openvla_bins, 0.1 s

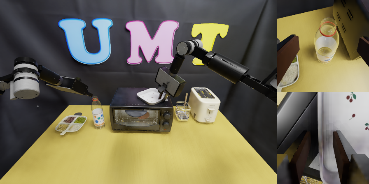R 129 39 725, -19 74 65, -58 -61 54, 22. L -272 10 672, 25 32 91, 94 15 -31, 58. Base. Camera 582, 0 -89 -45

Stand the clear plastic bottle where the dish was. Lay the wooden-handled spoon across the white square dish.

128 125 125 128 128 128 77 128 128 128 128 128 128 200 128 128 128
